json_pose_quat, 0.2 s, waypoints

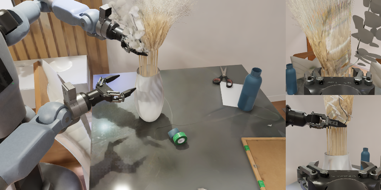R 476 191 251, 62 78 0, 78 -62 0, 103. L 551 272 348, 92 -37 -16, -38 -93 0, 74. Camera 710 -535 816, -18 75 -64, 97 22 -2
{"right": {"position": [0.476, 0.191, 0.251], "rotation": [0.306, -0.637, -0.307, -0.638], "gripper": 0.103}, "left": {"position": [0.551, 0.272, 0.348], "rotation": [0.123, 0.746, -0.148, 0.638], "gripper": 0.074}}

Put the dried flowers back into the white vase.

{"right": {"position": [0.475, 0.191, 0.250], "rotation": [0.308, -0.635, -0.307, -0.638]}, "left": {"position": [0.550, 0.271, 0.294], "rotation": [0.126, 0.751, -0.147, 0.631], "gripper": 0.073}}
